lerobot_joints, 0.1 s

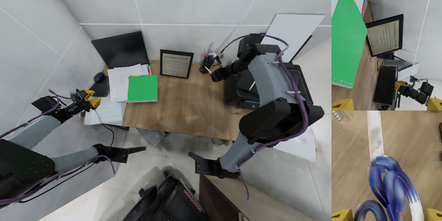R joints -3 126 120 -63 -15 -30, 511 -295 155, 36 23 -90, 50 -86 -2, 48. L joints 45 80 40 -8 77 -45, 306 390 190, 80 -58 -17, 16 -7 98, 50. Camera 102 -59 628, 33 9 -94, 11 -99 -6
{"right_j1.pos": -3.2, "right_j2.pos": 126.1, "right_j3.pos": 120.0, "right_j4.pos": -62.7, "right_j5.pos": -14.7, "right_j6.pos": -30.1, "right_grip.pos": 52, "left_j1.pos": 45.1, "left_j2.pos": 79.6, "left_j3.pos": 39.5, "left_j4.pos": -7.9, "left_j5.pos": 76.6, "left_j6.pos": -44.6, "left_grip.pos": 54}

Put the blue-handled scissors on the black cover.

{"right_j1.pos": -6.0, "right_j2.pos": 123.6, "right_j3.pos": 125.9, "right_j4.pos": -68.4, "right_j5.pos": -12.0, "right_j6.pos": -23.8, "right_grip.pos": 5, "left_j1.pos": 45.1, "left_j2.pos": 79.6, "left_j3.pos": 39.5, "left_j4.pos": -7.9, "left_j5.pos": 76.6, "left_j6.pos": -44.6, "left_grip.pos": 53}
